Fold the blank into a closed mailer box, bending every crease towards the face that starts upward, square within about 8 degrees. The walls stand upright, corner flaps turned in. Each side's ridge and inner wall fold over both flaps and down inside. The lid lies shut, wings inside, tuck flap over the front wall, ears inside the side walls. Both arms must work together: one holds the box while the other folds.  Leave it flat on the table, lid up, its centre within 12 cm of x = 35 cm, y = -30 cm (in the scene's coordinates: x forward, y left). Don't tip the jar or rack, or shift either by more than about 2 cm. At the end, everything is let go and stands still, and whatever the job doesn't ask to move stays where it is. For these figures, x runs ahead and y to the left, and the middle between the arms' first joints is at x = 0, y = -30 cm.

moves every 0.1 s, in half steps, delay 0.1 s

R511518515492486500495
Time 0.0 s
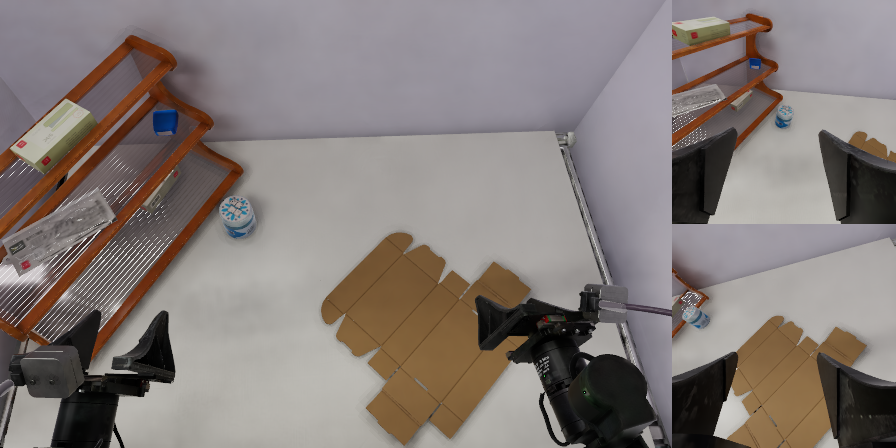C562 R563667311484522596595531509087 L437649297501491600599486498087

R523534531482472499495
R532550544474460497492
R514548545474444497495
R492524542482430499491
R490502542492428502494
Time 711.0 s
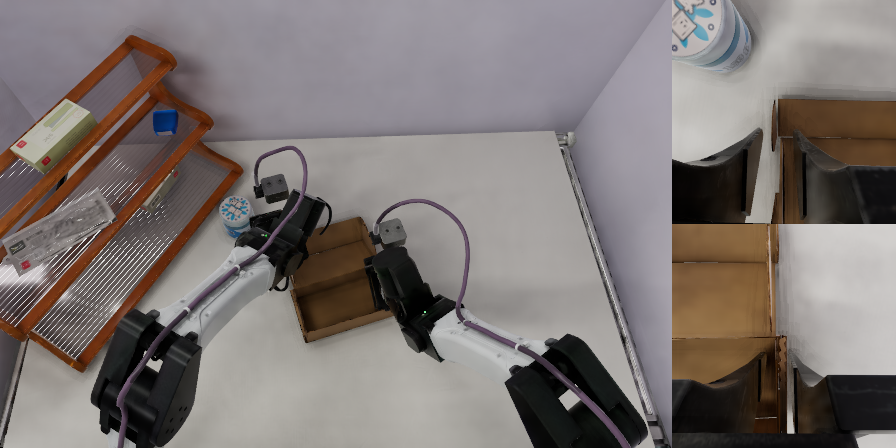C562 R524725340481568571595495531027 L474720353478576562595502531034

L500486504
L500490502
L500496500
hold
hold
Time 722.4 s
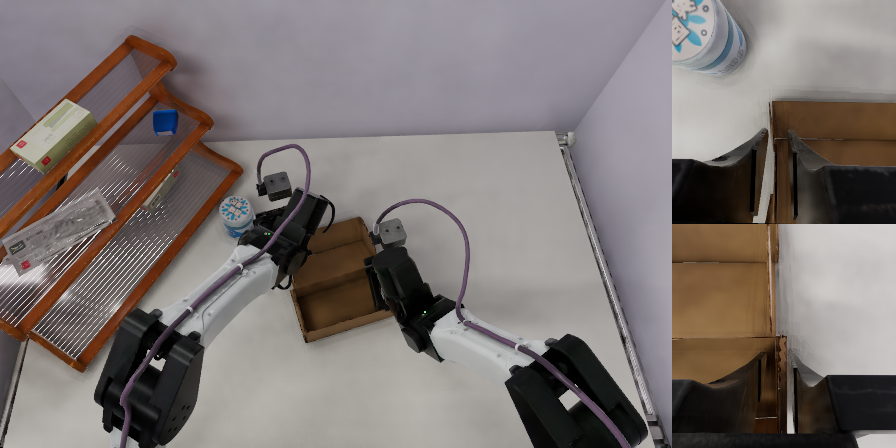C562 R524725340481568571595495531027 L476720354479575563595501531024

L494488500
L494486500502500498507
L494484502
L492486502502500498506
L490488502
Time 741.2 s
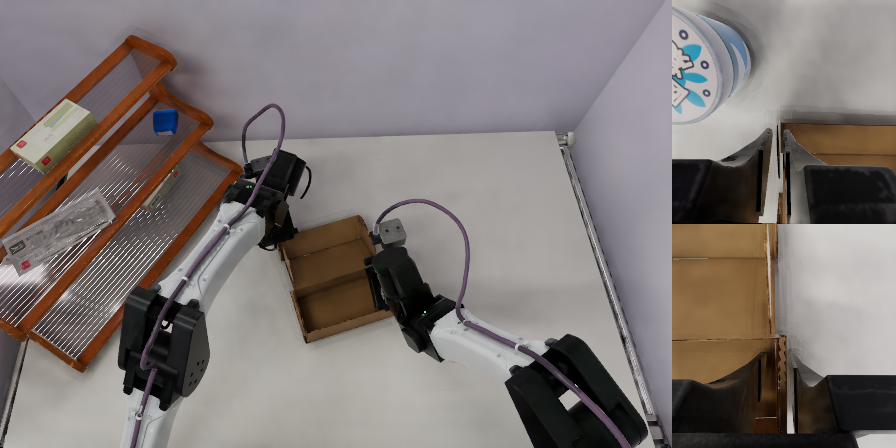C562 R524725340481568571595495531027 L471723358486590541595500531016

hold
hold
hold
L502500500500500500505
L502500500500500500505
hold
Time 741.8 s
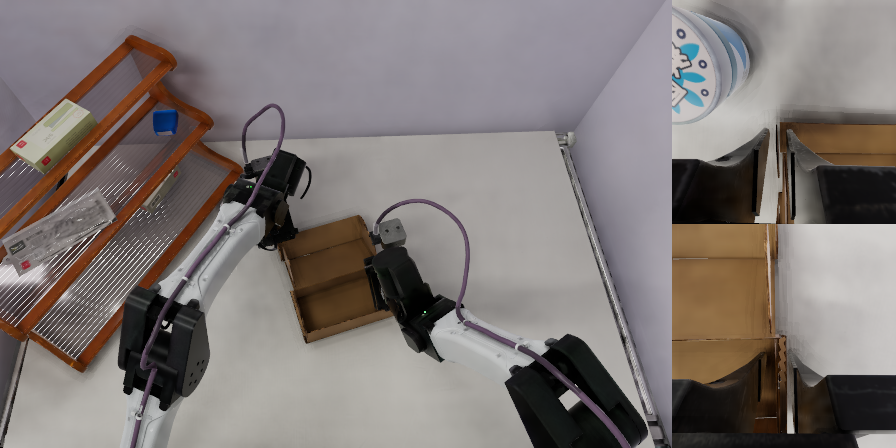C562 R524725340481568571595495531027 L471723358487590541595500531021

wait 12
L498492498
L500484498
L500476496
L500470496
L498470492
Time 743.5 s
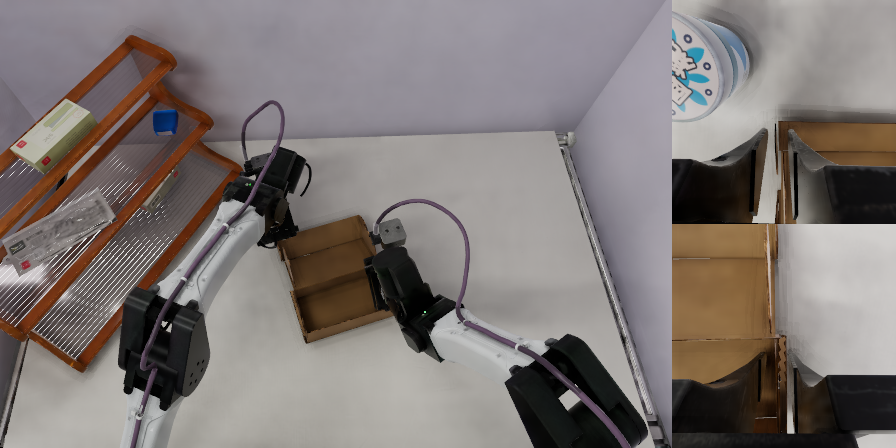C562 R524725340481568571595495531027 L472721359487590542595500531023

L498470490
L499472488
L501468488
L506468490504514500500
L514468491508530500500
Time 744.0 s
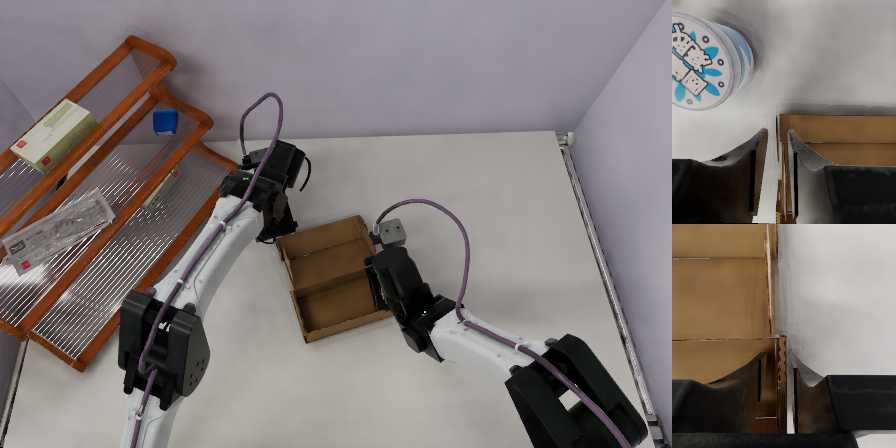C562 R524725340481568571595495531027 L471716359487590541595500531023

L520470491510544500500
L526454493516554499500
L532434505524558495500
L534424510526560495500
L536426512528560495505
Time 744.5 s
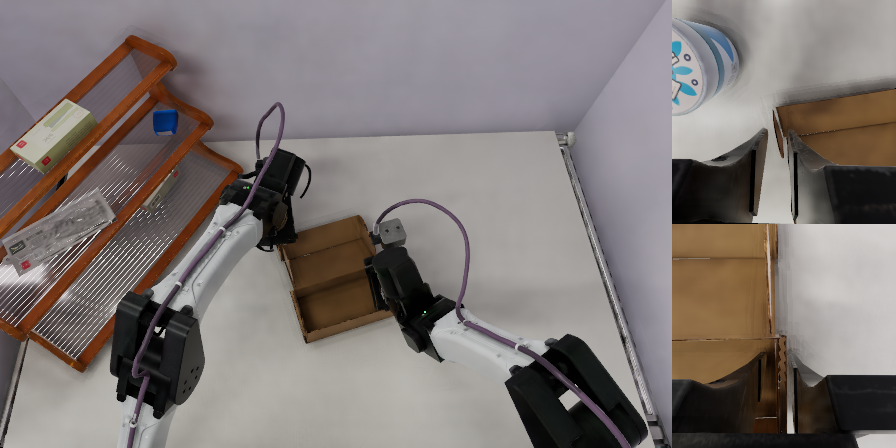C562 R524725340481568571595495531027 L473718356495590543600501509023

L536434510526560495505
L534442502524562495505
L534442502522562495500
L534440504524562495500
L534436504526562495500
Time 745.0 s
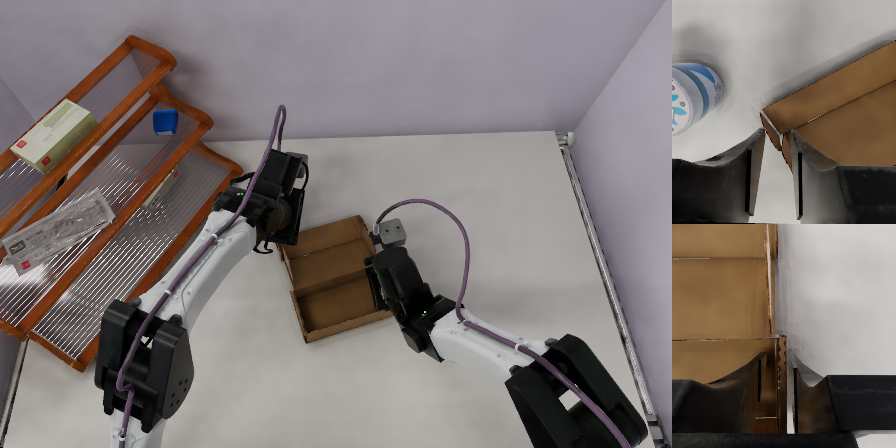C562 R524725340481568571595495531027 L477713357511586549597500478029

L536446504522562493500
L538454506518562491500
L540464510517562489500
L544468510515562487500
L541472516515562487505
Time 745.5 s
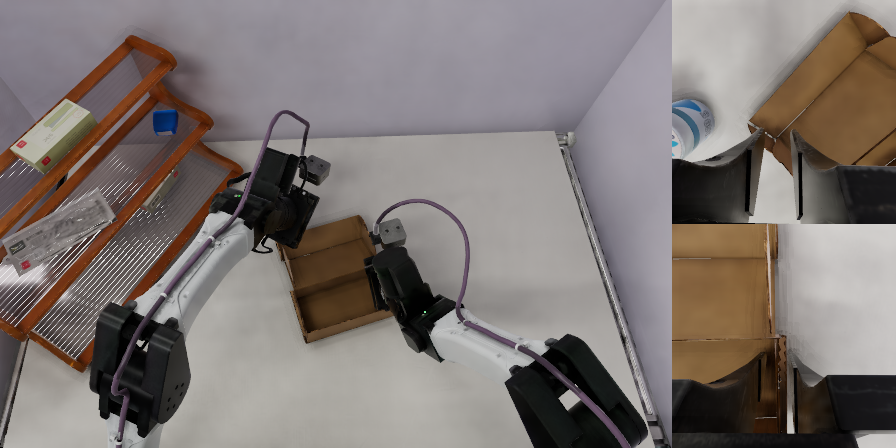C562 R524725340481568571595495531027 L483711357530583547585499447029

L539484518513562487505
L536502512508562490500
L534514502502562492500
L534514498502564492500
L536508496502564490500
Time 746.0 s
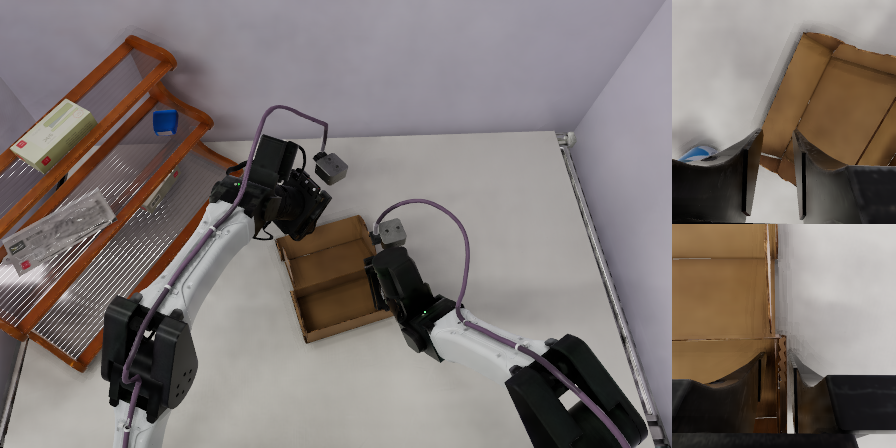C562 R524725340481568571595495531027 L488709361546579541567499425033

L534506494501564488500
L532506491501562488500
L523516489498548490500
L511526480494532494500
L501528480492520496500
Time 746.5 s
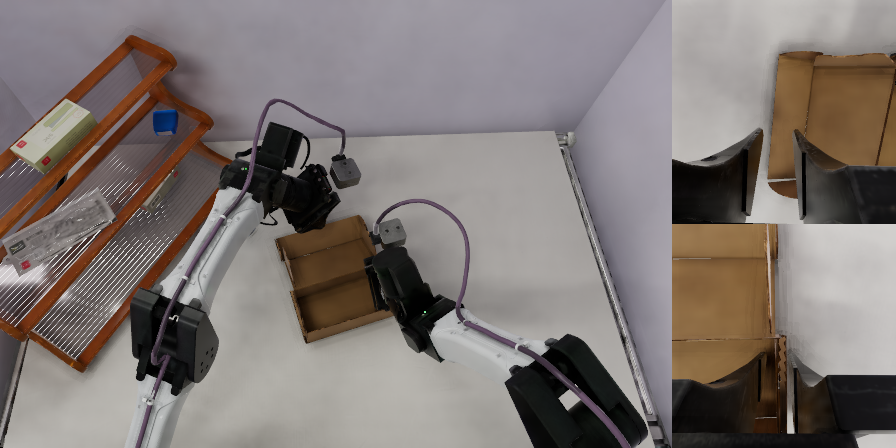C562 R524725340481568571595495531027 L494712365560576525538500408033

L501520488496514494500
L500516496498510492500
L502514500500508492500
L502518500498508492500
L502524500498508492500
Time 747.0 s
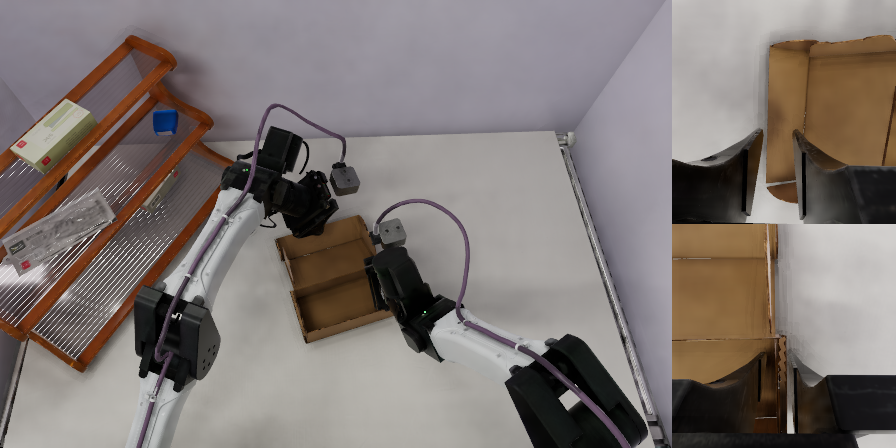C562 R524725340481568571595495531027 L494715364561577521535499406033

L504528498498508492500
L504520498498506492500
L504514496498506492500
L504508496498506492500
L504508496498506492500
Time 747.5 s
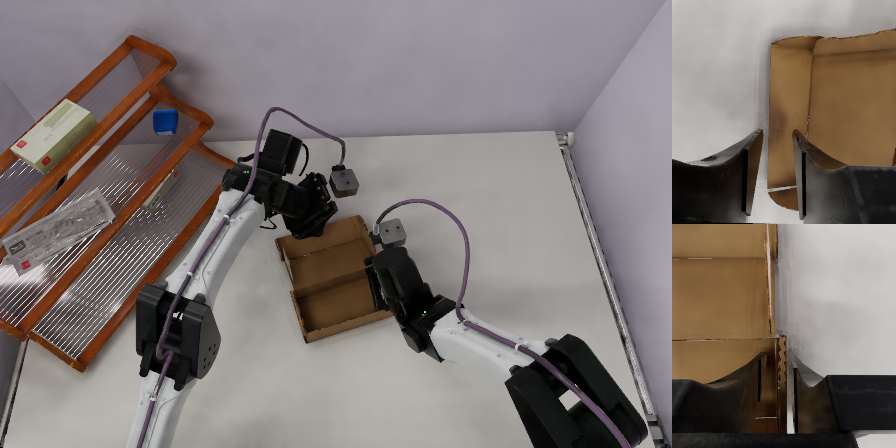C562 R524725340481568571595495531027 L494718364561577521534499406033

L504508494498506492500
L504508494498506492500
L502506494498506494500
L502496498500504496500
L504490502
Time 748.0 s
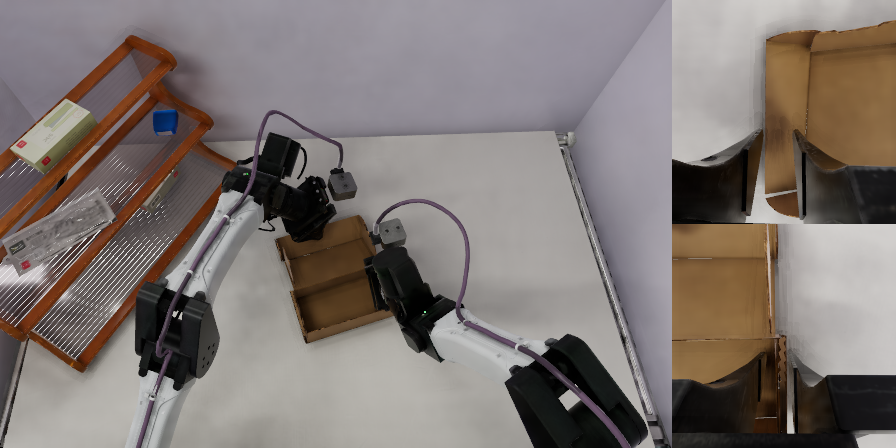C562 R524725340481568571595495531027 L494720363563576519533496406033

L504490500
L504492502
L502492502
L502492502
L502492502
L502492502
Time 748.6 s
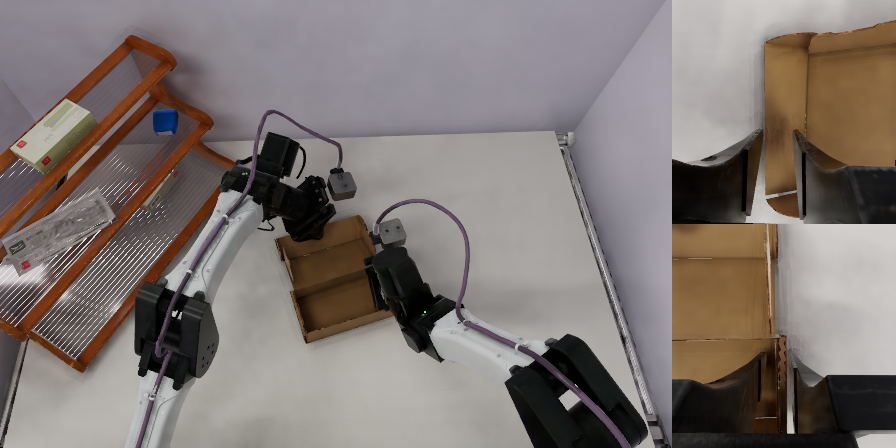C562 R524725340481568571595495531027 L494720364564575518532496405033

L500496500
hold
L500504494
L500504496
L498504496
L498504498
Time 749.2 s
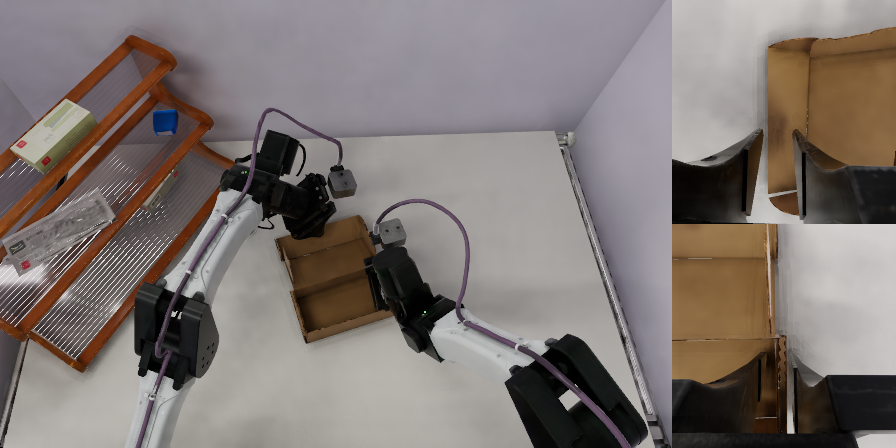C562 R524725340481568571595495531027 L494718364564574519532497405033

L498504500
hold
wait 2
L500504500500500500509
L500506498498500500509
L500506498498498498513
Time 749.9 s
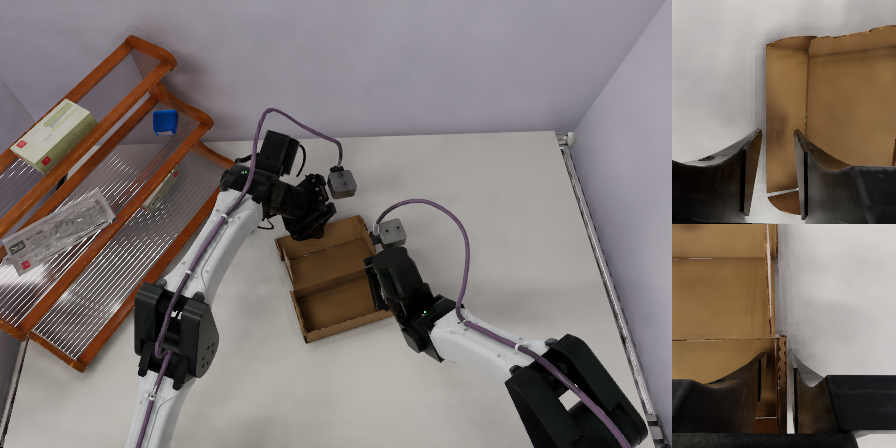C562 R524725340481568571595495531027 L494719364564575519532497405035

L500508498498498498507
L500512496498498498505
L502516496
L502518496
L504510498
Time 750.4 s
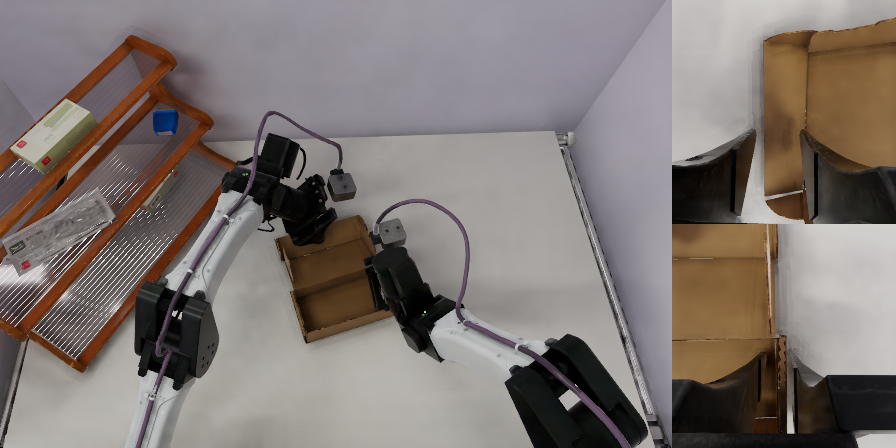C562 R524725340481568571595495531027 L494721363564575518532496405048

L504510500
L504508500
L502506500
L504506500
L502504498
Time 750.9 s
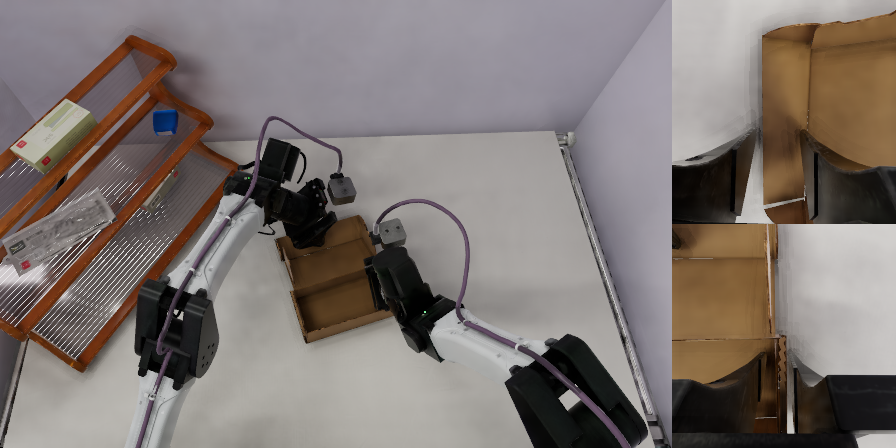C562 R524725340481568571595495531027 L494724363564575518532495405048

L504492500
L502488502
L504486502
L502488500
L502486500
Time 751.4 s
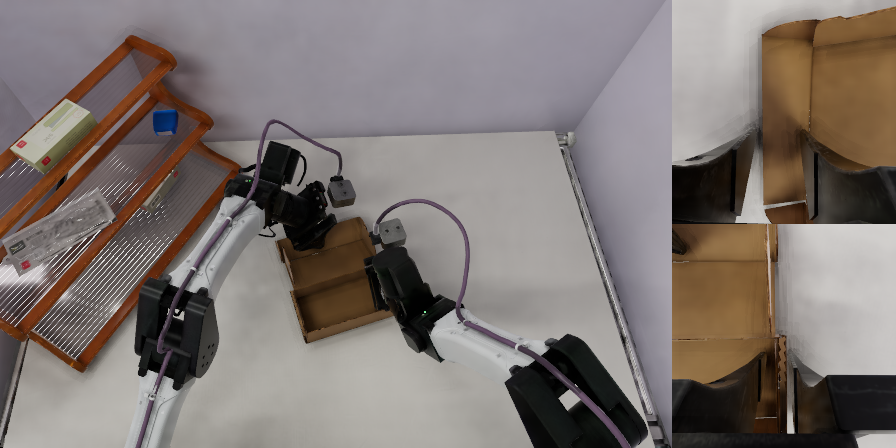C562 R524725340481568571595495531027 L494726363564575518532495405048

L502486500
L502484500
L502486498
L502486498
L502486498
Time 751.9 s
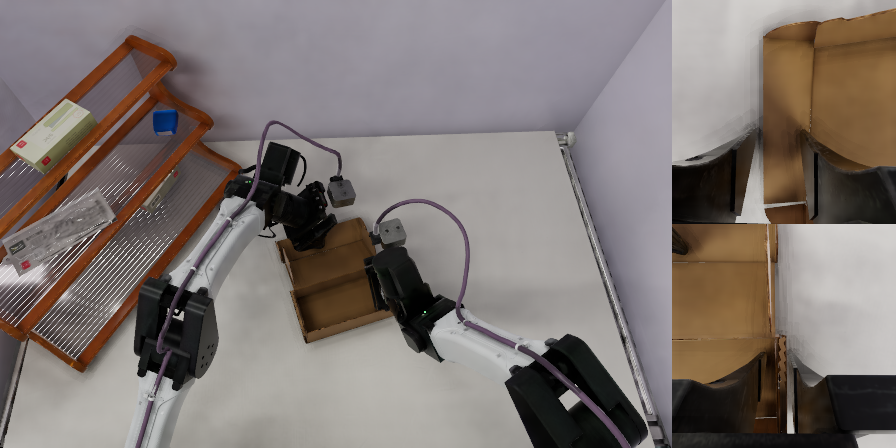C562 R524725340481568571595495531027 L494726363564575518532495405048

L502486500
L500486500
L502486500
L502488500
L502492498
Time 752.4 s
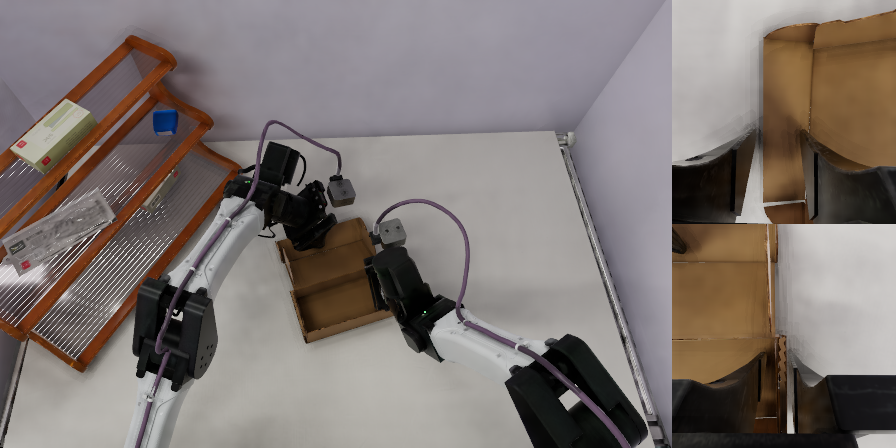C562 R524725340481568571595495531027 L494725363564574519533496406048

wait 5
L498504498
L498504498
L498504498
hold
hold
hold
hold
L504498504493496488500
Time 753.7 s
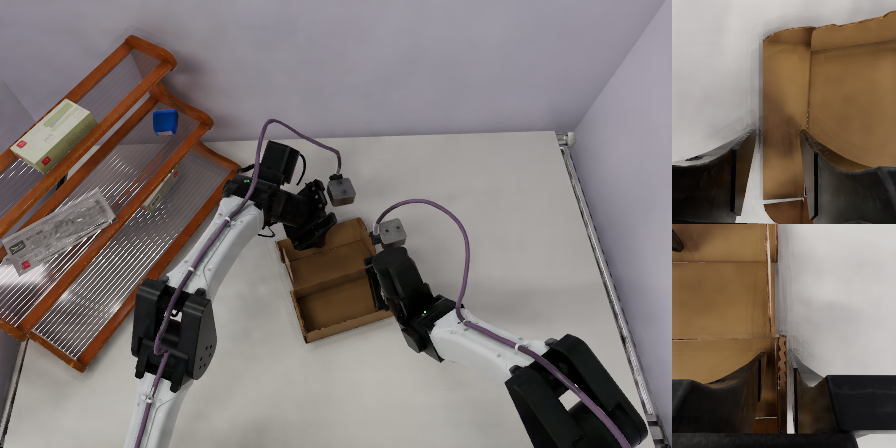C562 R524725340481568571595495531027 L494724363564574519532496406048

L508496506485492477500
L510494510479488467500
L507496516476486461500
L507506520481488469500
L509518520489492479500
